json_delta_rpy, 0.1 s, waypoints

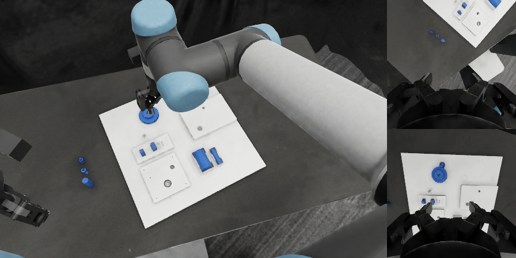R 536 -49 150, 0 0 -100, 23 -97 0, 85. L 323 247 299, -2 0 -100, -66 -75 1, 85. Camera 161 -8 774, 41 -13 -90, -28 -96 0

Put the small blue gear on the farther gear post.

{"right": {"position": {"x": -66.0, "y": -27.5, "z": 28.3}, "rotation": {"roll": 0.0, "pitch": 0.1, "yaw": -2.0}}, "left": {"position": {"x": -0.2, "y": 0.1, "z": -0.1}, "rotation": {"roll": 0.2, "pitch": 0.0, "yaw": 0.2}}}
